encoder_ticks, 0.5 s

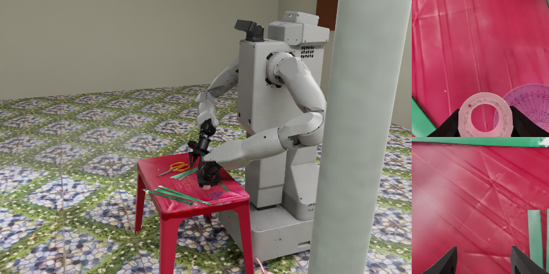R joints -30 -42 75 119 -75 -35 -45, 415 27 71, 49 40 -77, 59 -81 -5, 45. L joints 47 68 -82 -104 20 7 50, 426 214 57, -9 -58 -81, -98 18 -2, 40. Camera 979 1692 870, -33 -88 -34, -94 35 0
1703,1573,2899,3402,1193,1650,1530,45,2584,2823,1116,859,2275,2125,2611,40

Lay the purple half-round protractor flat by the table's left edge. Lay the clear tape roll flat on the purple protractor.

1705,1510,2850,3383,1168,1670,1572,44,2542,2841,1093,839,2251,2111,2558,35
